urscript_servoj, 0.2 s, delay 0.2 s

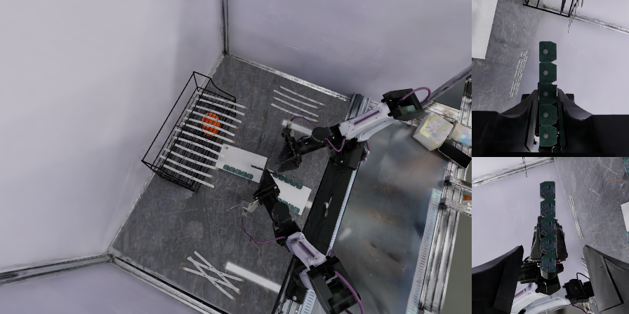R joints 38 72 18 41 -3 99, 259 -40 172, 73 65 -22, -28 -2 -96, 80. L joints -39 84 24 48 2 -99, 291 20 169, 74 -64 -21, 27 0 96, 23. Camera 305 291 1142, 12 -28 -95, -91 -42 1
servoj([0.6713, 1.2573, 0.3176, 0.7121, -0.0540, 1.7250]) # right
rq_move(3) # right
servoj([-0.6731, 1.4667, 0.4160, 0.8459, 0.0400, -1.7277]) # left
rq_move(182) # left

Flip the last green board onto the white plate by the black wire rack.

servoj([0.7269, 1.3149, 0.3792, 0.7148, 0.0083, 1.7328]) # right
rq_move(0) # right
servoj([-0.6731, 1.4667, 0.4160, 0.8436, 0.0400, -1.7277]) # left
rq_move(255) # left
